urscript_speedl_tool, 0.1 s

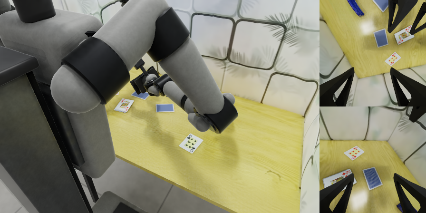R -90 512 831, -46 41 78, 75 -28 59, 79. L -77 419 944, 0 100 -1, -72 -1 -69, 75. Camera 644, 0 63 78, 100 0 0

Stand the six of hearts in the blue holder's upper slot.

speedl(in_tool([0.121, -0.094, 0.191, -0.57, -0.75, 0.49]), a=5) # right
rq_move(27) # right
speedl(in_tool([-0.015, -0.046, -0.185, 0.03, 0.02, 0.42]), a=5) # left
rq_move(39) # left
